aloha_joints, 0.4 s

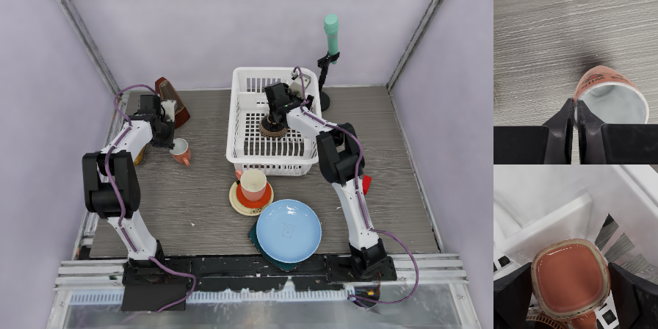R joints 25 139 111 -15 52 37, 580 -164 82, 74 -52 -42, -58 -82 0, 73. L joints 0 104 75 -31 4 7, 415 297 83, 48 -8 -87, -14 -99 1, 5. Camera -176 16 958, 50 1 -87, -1 -100 -2
[0.002, 1.815, 1.302, -0.548, 0.076, 0.124, 0.06, 0.439, 2.420, 1.932, -0.268, 0.910, 0.639, 0.83]

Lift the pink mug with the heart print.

[0.002, 1.816, 1.303, -0.549, 0.076, 0.124, 0.00, 0.435, 2.421, 1.931, -0.255, 0.902, 0.661, 0.99]
